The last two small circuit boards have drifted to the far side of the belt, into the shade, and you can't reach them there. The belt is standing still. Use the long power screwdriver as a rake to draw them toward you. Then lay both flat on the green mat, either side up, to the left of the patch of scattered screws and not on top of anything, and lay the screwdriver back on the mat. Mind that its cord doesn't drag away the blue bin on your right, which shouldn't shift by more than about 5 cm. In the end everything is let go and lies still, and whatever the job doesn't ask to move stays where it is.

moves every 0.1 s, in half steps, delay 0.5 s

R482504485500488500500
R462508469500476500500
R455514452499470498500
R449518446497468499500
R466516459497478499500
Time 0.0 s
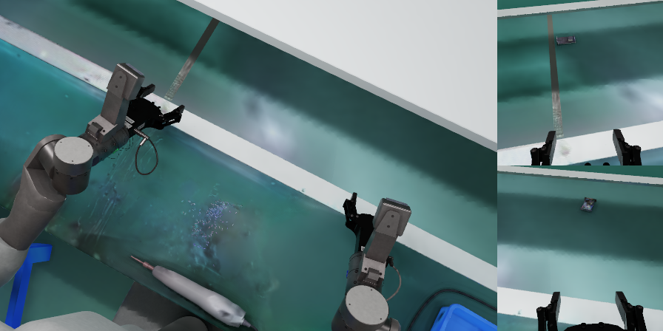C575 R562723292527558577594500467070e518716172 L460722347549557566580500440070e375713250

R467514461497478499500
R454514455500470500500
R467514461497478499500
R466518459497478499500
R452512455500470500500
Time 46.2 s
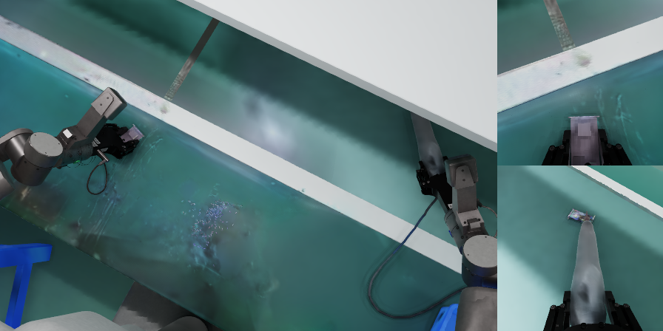C575 R601738317496557582597481518043e573672193 L434754336542582539567501426034e344683261

R505500509 L502464499
L502450503e489474509
R497504502 L501454506e488472511
R497504502 L498462505
R497504502 L499468503
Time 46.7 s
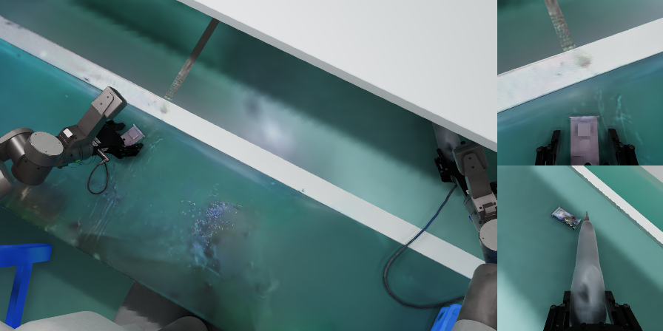C575 R611739324498557582591467525043e570673206 L434754335542582538568500426059e344683261

R497502502 L500478504
L500482504
L500482504e492476511
L502478503e492470514
L499480503
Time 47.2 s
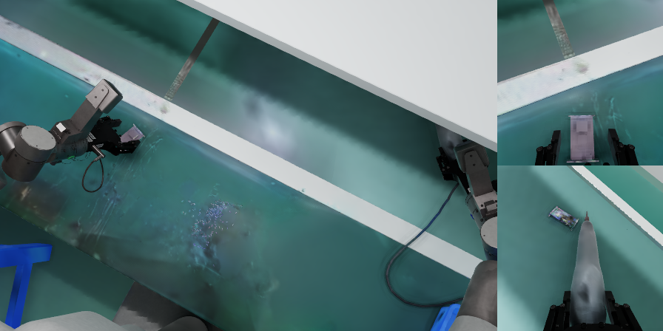C575 R612739325498557582591467525043e570673208 L434745335542582538568499426059e343679262

L501480502
L500484504
L502490503
L501496502e497486506
L501496502e497486506
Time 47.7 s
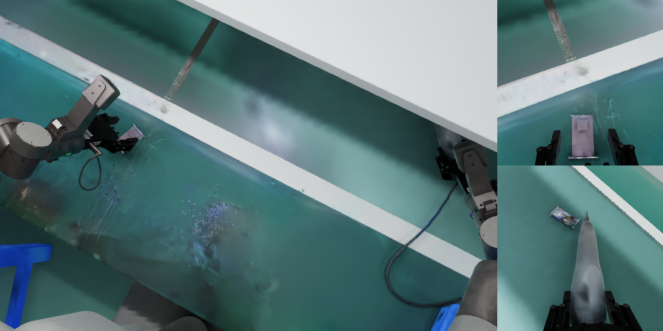C575 R611739325498557582591467525043e570673208 L434742335542582538568499427059e342676264

L500494504
L501496502
L501496502
L503496501
hold
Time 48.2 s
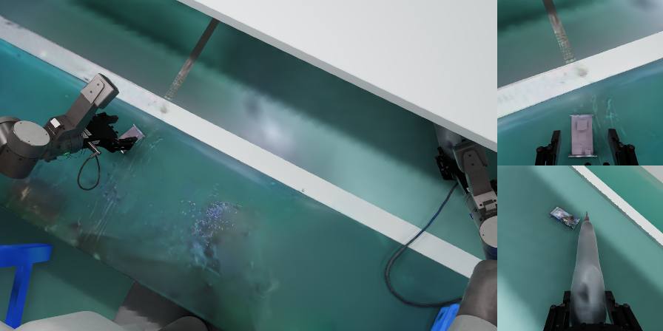C575 R611739325498557582591467525043e570673208 L434740335542582538568499427059e341674264

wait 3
R491504491499506507490
R481506483501514513490
R472512470500520521490
R468516463498522526490
R471518468499518523490
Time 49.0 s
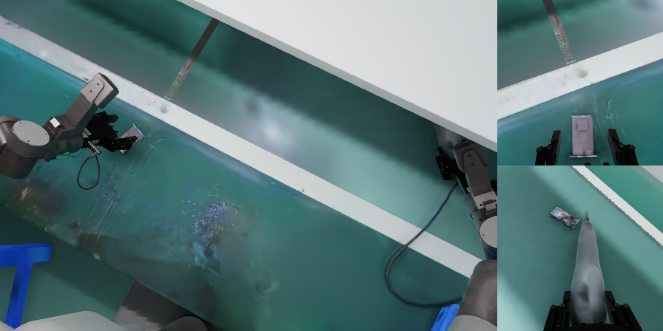C575 R611739325498557582591467525043e570673207 L434739335542582538568500426059e341673265

R477518474499514519490
R483522482501510513490
R487524489500506509490
R479518496
R470506503500498500490
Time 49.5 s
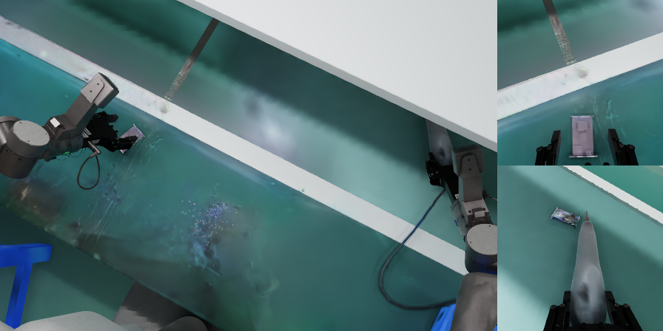C575 R606740321502557582598481511043e572674199 L434739335542582538568500426059e341673265

R463502507499484494490
R469504506499474489490
R473502508499470487490
R469500510501468486490
R468500509502466487490
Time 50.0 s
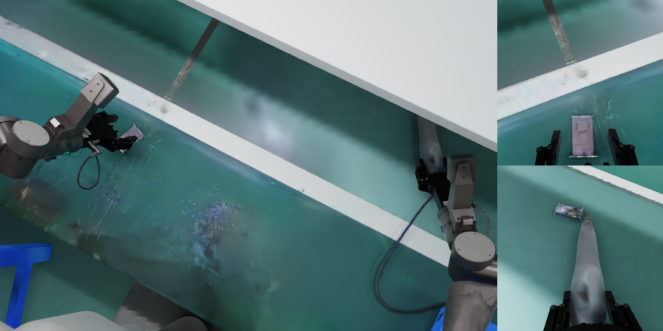C575 R601744319502557582599489505043e572676195 L434739335542582538568500426059e341673265

R468500509503466489490
R469500506501468493490
R463500504499466498490
R451500495500468500490
R442502486500472500490
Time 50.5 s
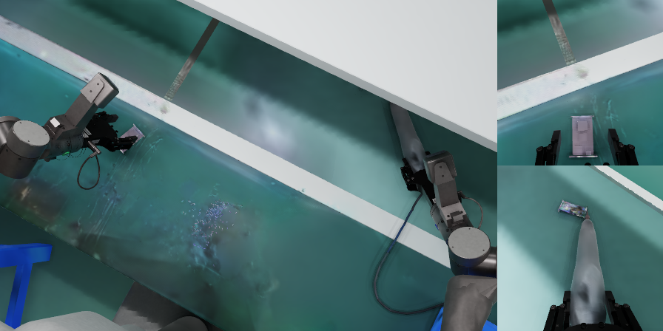C575 R592745320488557581593479529043e571676198 L434739335542582538568500426059e341673265

R434504475500478500490
R432502469497482499490e506506462
R453506473497490499490e503508469
R460504477499492503490
R463506475498492501490
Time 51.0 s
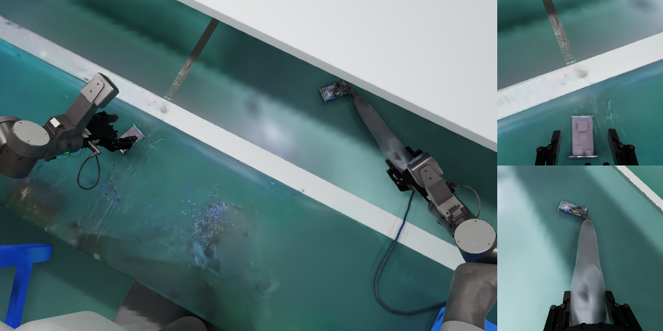C575 R582744321467557575580475554043e570675204 L434739335542582538568500426059e341673265

R473506481498492501490
R493500492
R508494498
R515470506
R517450511
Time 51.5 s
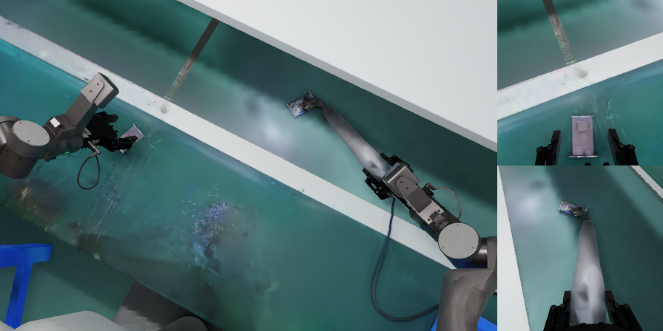C575 R569744316459557571573474563043e571676199 L434739335542582538568500426059e341673265

R513456511
R507480505
hold
hold
hold
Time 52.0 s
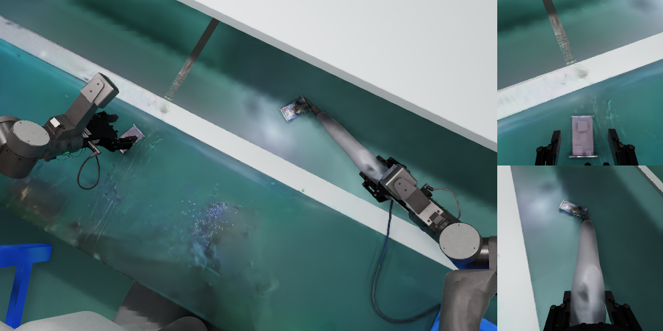C575 R568741315456559568571476566043e572675198 L434739335542582538568500426059e341673265

R482488480
R466476464
R450482452499496503490 L516502505500502500500
R446494448498492505490 L533504507e519518526
R444502444498490508490 L544504510500504500500e525528529
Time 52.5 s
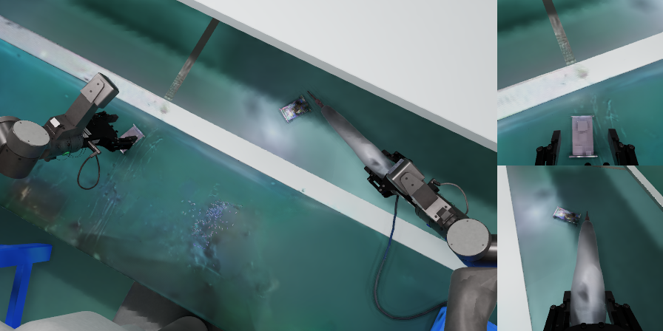C575 R569737316457558569571475566043e573673197 L434739335542582538568500426059e341673265

R465504462498494505490 L531502506
R463506463498494505490 L542502509502504499500
R454504455497492506490 L558506514
R442506445497490506490 L578506512499506498500
R463506461498494505490 L556502510e536518535
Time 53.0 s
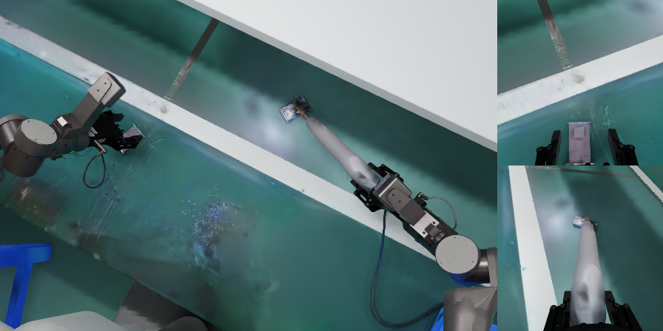C575 R559734307453557567570477568043e575670188 L438740336542582538567500426059e344676268

R460506461497494506490 L554502511e533508539
R453504453497492506490 L559506515501504502500
R441506443498490508490e495500466 L578506512500508500500
R463506461498492505490e495504475 L553502509
R463506461498492505490 L553502509499504498500e536502532
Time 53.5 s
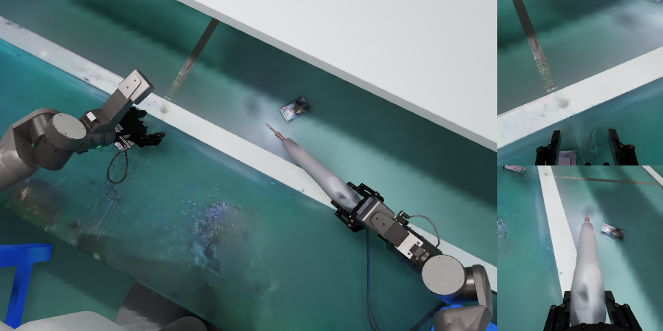C575 R548734297446556563566481573043e575668180 L451741338544582536564500423059e353686273

R454502455498492505490 L561506512500504500500e546500541
R442504445498490508490 L574506514500506500500
R460506461497494506490 L555504508
R460506461497494506490 L553504509500504500500
R453504453497492506490 L561506512500506500500e549494535
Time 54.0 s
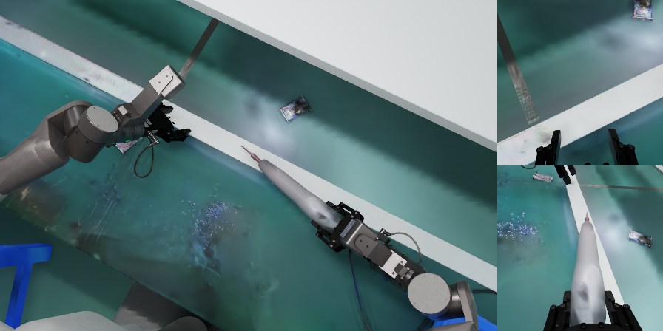C575 R538735287439554559562486577043e575668174 L464742341545582535561500421059e364691281

R441506443496490509490 L577506510499506498500e559488540
R461506462497492506490 L550502511
R460506461498492505490 L553504509500504500505
R451504454498492505490 L563506511500506500505
R440506442496490509490 L577506510500508500500e566484532
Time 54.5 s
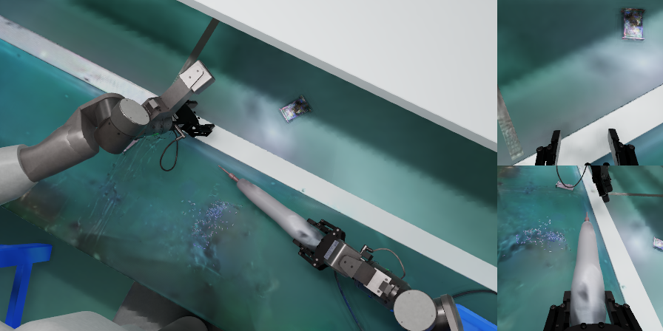C575 R527735277433551554557489581043e574665169 L478744344546582534558500419059e375692289

R461504458497492506490 L552504508e544478526
R461506458497492506490 L550504511
R450504452497492506490 L562506513500504500500
R440506442497490506490 L578506509500508500500
R459504459498492505490 L552502508
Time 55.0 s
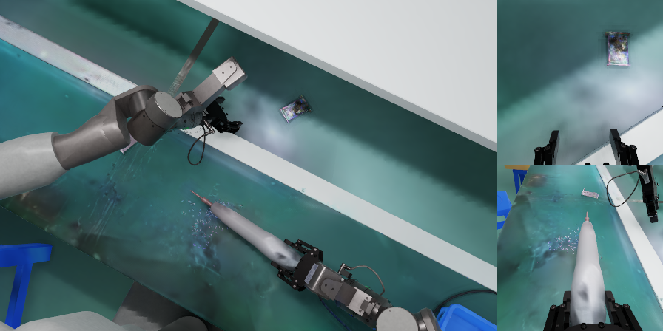C575 R515735267427548548552494585043e574664165 L494745347548582531555500416063e388691295

R463508463498494505490 L552504508
R460514461497494504490 L564506512500504500500e563472515
R450516452496494505490 L579506511499508498500e577466515
R450526452497496504490 L566504516501506502500
R450534450 L558506514501504502500
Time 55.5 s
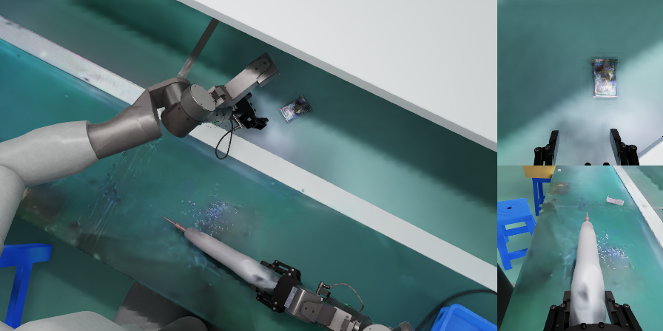C575 R505736256421545542546497589043e573662163 L508746349549582530551500414063e402687300

R453540453 L535502506
R457536460e491526496 L513500502
R473534476e490528499
R486532487
R493518495 L503500496
